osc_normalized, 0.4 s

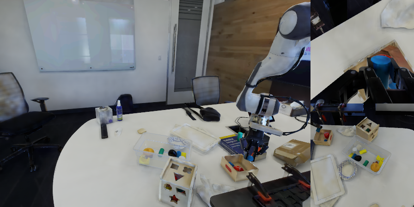R 354 -75 125, -32 38 -87, 61 78 12, 29. Camera -149 614 669, 89 -29 -34, -30 -95 2

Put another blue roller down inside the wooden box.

[-0.005, -0.007, 0.000, 0.005, -0.004, -0.004, 1.00]
